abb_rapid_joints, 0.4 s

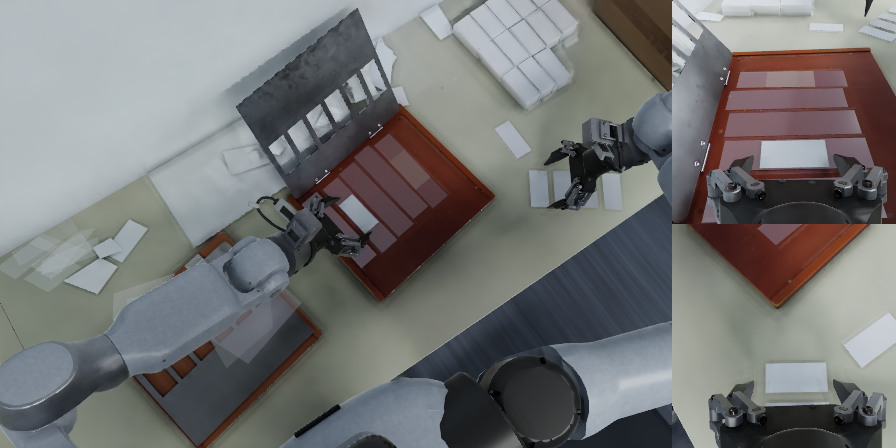R joints -149 18 95 83 25 -1 -68, 238 -597 30, 19 29 -94, 82 -57 -1, 89. L joints -14 -75 80 -92 -74 20 -5, 393 -251 22, 12 -73 -67, -99 -15 0, 89. Camera 107 -22 1222, 23 -15 -96, -55 -84 0
T_ROB_R: MoveAbsJ [-149.4,17.7,94.9,83.3,24.5,-0.8,-68.3], vmax, fine, tool0;
T_ROB_R: g_MoveTo 88.7;
T_ROB_L: MoveAbsJ [-13.5,-75.3,79.9,-92.2,-73.6,20.2,-4.8], vmax, fine, tool0;
T_ROB_L: g_MoveTo 89.5;

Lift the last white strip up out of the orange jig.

T_ROB_R: MoveAbsJ [-148.9,16.5,100.2,89.9,21.7,-3.1,-72.8], vmax, fine, tool0;
T_ROB_R: g_MoveTo 89.8;
T_ROB_L: MoveAbsJ [-13.3,-75.3,80.1,-92.0,-73.5,20.0,-4.7], vmax, fine, tool0;
T_ROB_L: g_MoveTo 89.8;
